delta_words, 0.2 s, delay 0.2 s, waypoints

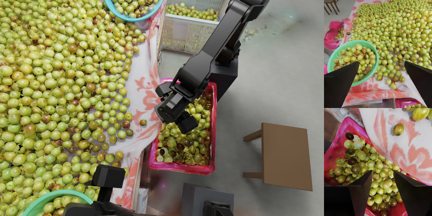R 34 669 205, -22 97 -12, -51 -1 86, 40. L -173 459 -68, -76 64 14, 18 0 98, 86. Camera 735, 0 94 33, 100 0 0

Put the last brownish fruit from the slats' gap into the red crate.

R left 90 up 6 near 6 tipright 1 close 1 L up 1 tipaway 0 open 1
